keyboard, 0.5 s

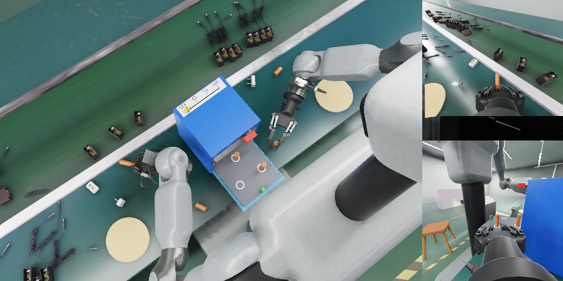R 223 1118 309, -38 25 -89, -92 -1 39, 26. L -273 1221 271, -62 77 15, 23 0 97, 16. Camera 1242, 1 96 28, 100 -1 0

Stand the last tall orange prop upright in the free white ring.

R> d24 f7 w56 i12 q3 l2 x1 L> d22 r41 s6 i3 q2 l5 x15
